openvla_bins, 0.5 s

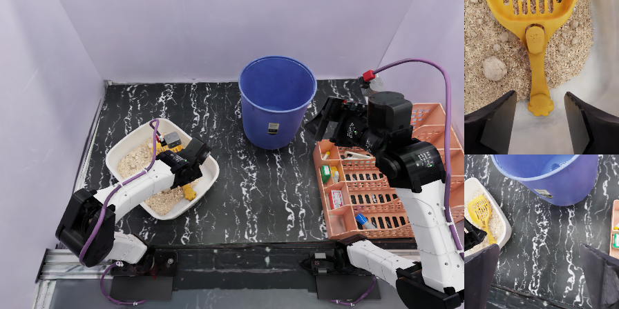R 225 -68 733, -31 -45 84, 92 8 38, 86. L -162 70 983, -27 -6 96, 89 -40 23, 50. Camera 972, -1 -51 -86

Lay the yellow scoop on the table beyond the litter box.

128 128 128 128 128 128 255 128 128 128 128 127 127 146
